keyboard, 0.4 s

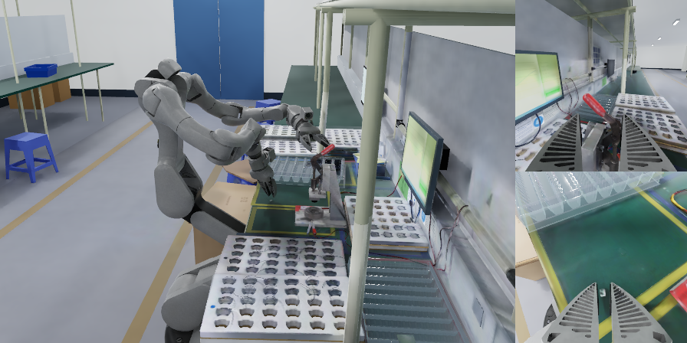R 61 783 1860, 29 88 37, 79 0 -62, 20. L 246 529 1729, 24 17 -96, -97 0 -24, 69. Camera 818, 0 34 94, 100 0 0

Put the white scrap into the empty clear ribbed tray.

R> f7 w2 q3 x1
